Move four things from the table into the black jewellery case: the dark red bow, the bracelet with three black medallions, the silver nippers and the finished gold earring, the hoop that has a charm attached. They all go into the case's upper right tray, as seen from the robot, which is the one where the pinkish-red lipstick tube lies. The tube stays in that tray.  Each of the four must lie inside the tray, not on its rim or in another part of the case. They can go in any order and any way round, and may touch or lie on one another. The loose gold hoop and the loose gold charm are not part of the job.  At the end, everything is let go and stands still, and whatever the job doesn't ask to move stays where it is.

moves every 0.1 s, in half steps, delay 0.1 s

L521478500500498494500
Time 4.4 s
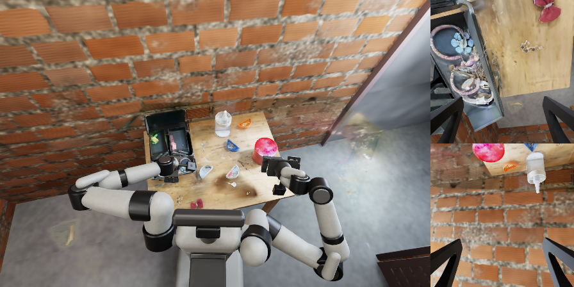C559 R563699354504562579400501505089e598714261 L453765364498600505500505400089e398679309

L543460501499494489500
L571440510499492483500
L587438517497492479500e519494539
L605444524499494475500e530506554
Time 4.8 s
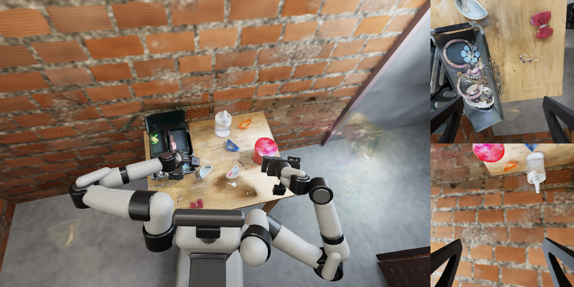C559 R563699354504562579400501505089e598714261 L462757365507600504504503400089e399680312

L607448542503492476500
L606464552502492477500
L612484546497494476500
L609492547497492476500
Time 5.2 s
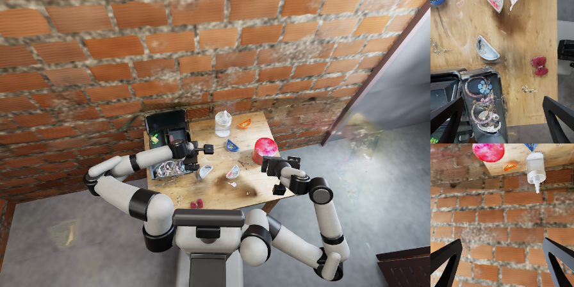C559 R563699354504562579400501505089e598714261 L483747373523597506510503401089e406684323

L605492548497492476500e560544559
L585494537498494482500e551528545
L565490532501496487500
L539492516501498493500
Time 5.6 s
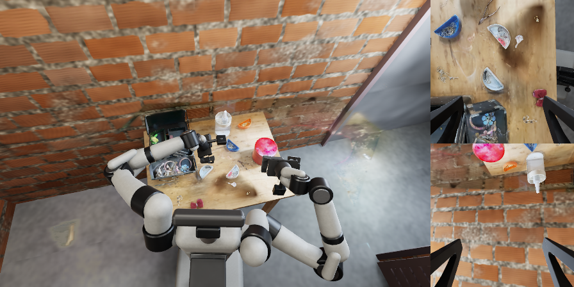C559 R563699354504562579400501505089e598714261 L501745382536593505515500401089e416693334

L512500508
L497508500
L496506502
L497506500
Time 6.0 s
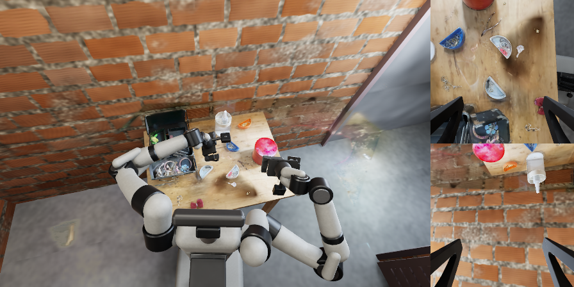C559 R563699354504562579400501505089e598714261 L505744383539592506514501401089e418694336

L497506500
L499504501
hold
hold
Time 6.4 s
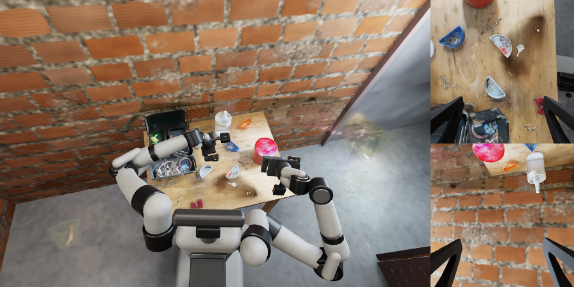C559 R563699354504562579400501505089e598714261 L504744383538592506515500401089e418694336

hold
hold
R518526495497500500460 L472500489500504503481
R538550488492500500460 L445502477499508507481
R558582480486504501460 L406504464498512514491
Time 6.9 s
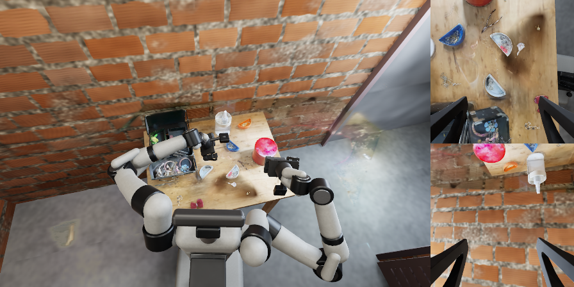C559 R565701353504562578400501505066e597716260 L501745382538593505514500401074e416692333

R568598475485506502471e462570471 L387506458500514518500
R576610472485508502487e455578475 L372502457501514520500
R579600475489512501500 L367502456501516520500
R578602473487514502500 L367502453500516521500
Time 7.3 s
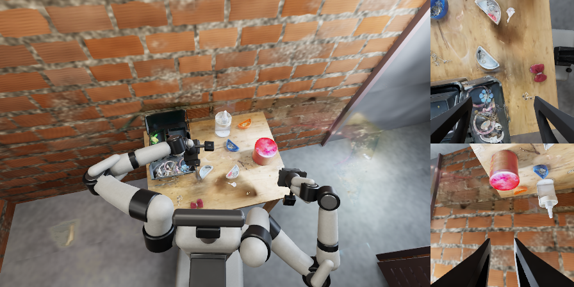C559 R580722349507571570400501509025e590728255 L480746374527596501504500400069e405680319

R575606473485514502500 L369504452500514521500e472418391
R577602475486516504500 L370502450501514520500e484424389
R575608471483516504500 L367496456504514520500
R560620478482516508500 L366494460505514521500
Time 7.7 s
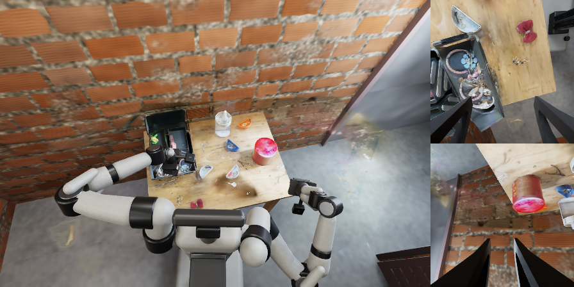C559 R597743344514578561402502519025e582736250 L455748363514599498492500400069e399666299

R552620490483518507500e493498472 L373502447501516520500
R503602532485522505500e514498502 L393504452499512516500
R464592561482526505500 L410502462501508514500
R424566590485532508500 L451500480500506508500
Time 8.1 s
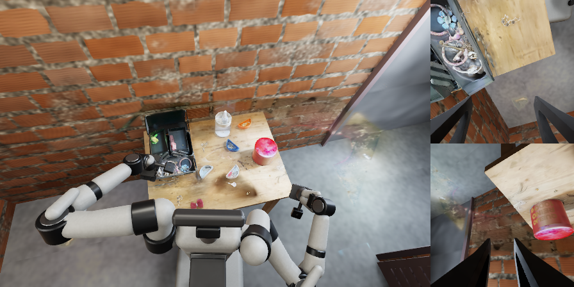C559 R602767345517586548406500534025e581738249 L432748356502600500482501402069e399659281

R422542596485540505500 L484500488
R417534592485546505500e551488587 L497498497
R413534594486550506500e550484609
R424524593492556506500
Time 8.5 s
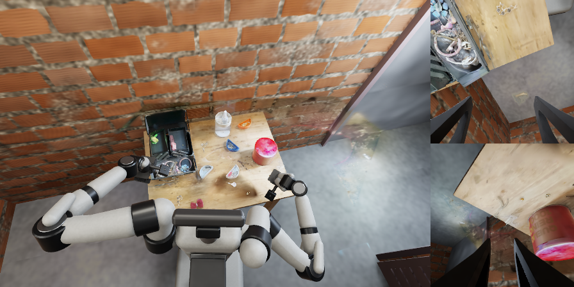C559 R585780363523593530421499562025e590736263 L428748354500600501481501402069e399657277

R434516594493558505500
R440512591497558506500e494496629
R444514592499564507500e460522623
R442508591500562508500
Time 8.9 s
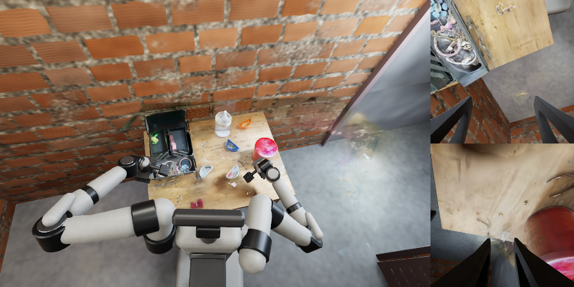C559 R570788378527596512453502588025e593734287 L428748354500600500481500402069e399657277

R438510590502562513500
R441510584503562511500
R443510581505562510500e438480611
R439516574505560512500
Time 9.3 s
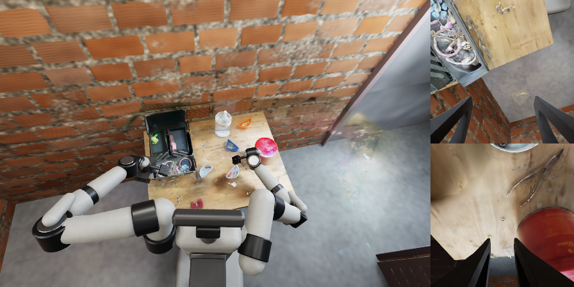C559 R558794392522598500497501600025e582735309 L428748354499600500481500402069e399657277

R437524570505560512500
R442542558505562512500
R443556546505560512500e397504564
R459558533506538508500e424494545 Le510496498
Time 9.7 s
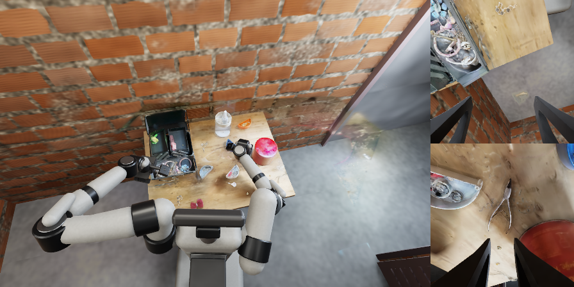C559 R548802404513599494541500591026e564737323 L428748354499600500481500402069e399657277

R474552525503516505500 Le511496497
R485542514 L502490510
R492536503 L508486515506502500500
R492520500
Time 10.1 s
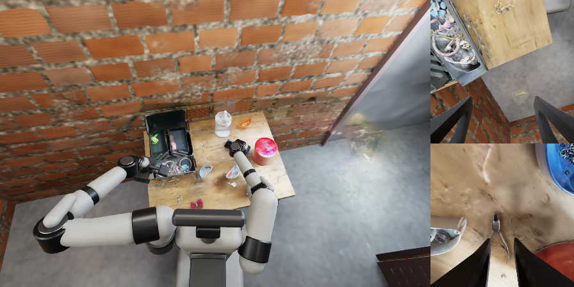C559 R545811409509599495552499585026e554737329 L428747354499600501480500402069e400657277

R494512495 L497510495
R498506496 L496504499
R497504497 L497498503
R499504499
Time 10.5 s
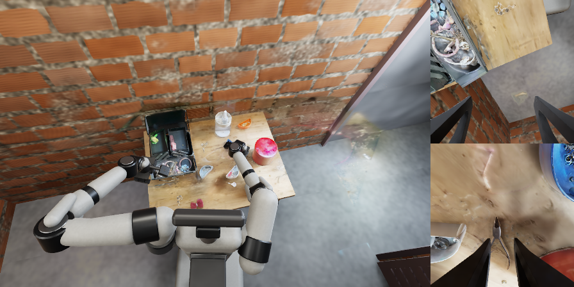C559 R544813409509599495552499586026e552737330 L428748353499600500481500402069e400657277

R499504499
hold
hold
hold
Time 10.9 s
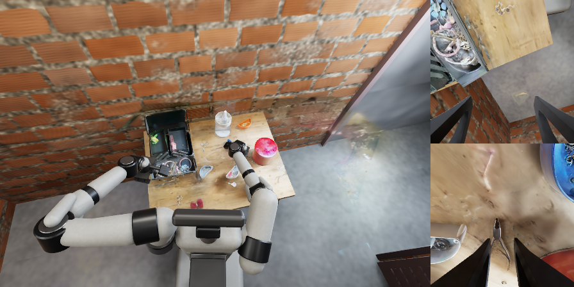C559 R544813408509599495552500586026e552737329 L427748353499600500481500402069e400657277

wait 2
R497508495
R494516492
R494520492
R497516495
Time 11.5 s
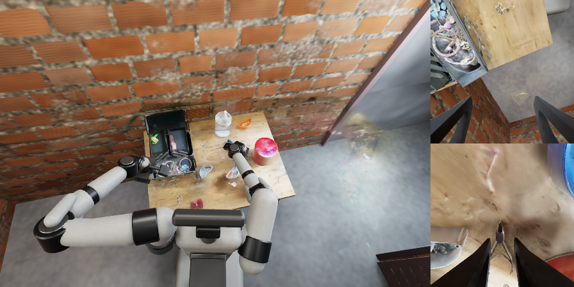C559 R544815408509599495552500586026e552738329 L427748353499600500481500402069e400657277

R500508500
R500506500
R499504501
R499504501e502490507
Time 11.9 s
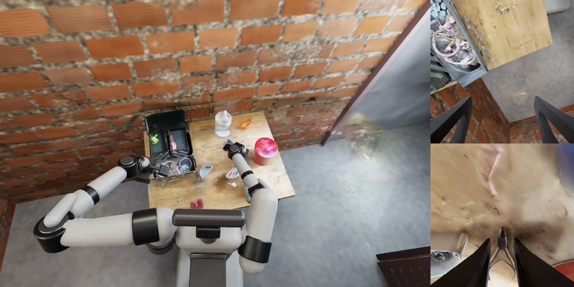C559 R543817407509599495552500586026e551738329 L427748353499600500481500402069e400657277

R500504500500500500494e502490507
R503500500500500497494
R501498499500500497489
R501500499500498497489
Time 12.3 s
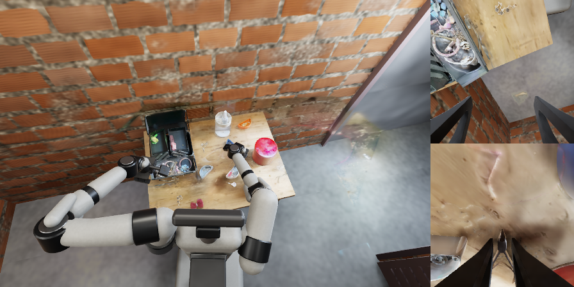C559 R543818407508600495552500585019e551738330 L427748353499600500481500402069e400657277

R503498500500498500491
R501498501500500500494
R503500500500500500495
R501498501500500500495
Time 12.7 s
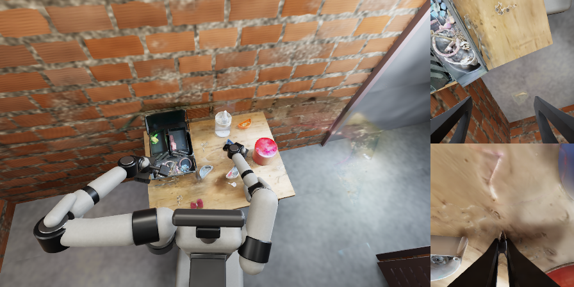C559 R543818407509600495552500586009e551737330 L427748353499600500481500402069e400657277

R500498500500500500504
hold
R501490501
R503480500
